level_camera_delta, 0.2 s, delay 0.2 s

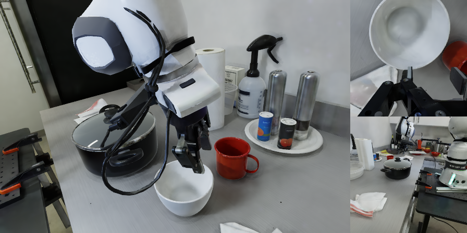R 35 267 338, 23 96 14, 38 -22 90, 58. Camera 396, -4 44 90, 100 9 0

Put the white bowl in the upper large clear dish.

R410494446509529515499
